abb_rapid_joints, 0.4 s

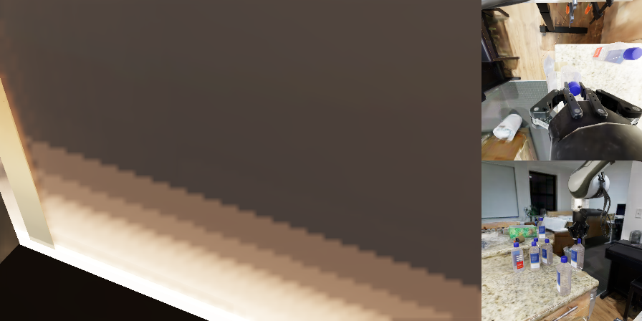R joints 3 -14 -4 -139 -1 125 2, 450 -9 205, 0 0 -100, 3 100 0, 31. Camera 129 945 849, 31 -68 -66, -91 -41 0
MoveAbsJ [2.6,-14.3,-3.9,-139.5,-0.8,125.2,2.0], vmax, fine, tool0;
g_MoveTo 30.7;

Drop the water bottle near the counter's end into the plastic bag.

MoveAbsJ [-0.1,-3.7,-8.3,-128.7,-0.2,124.8,-7.2], vmax, fine, tool0;
g_MoveTo 0.5;
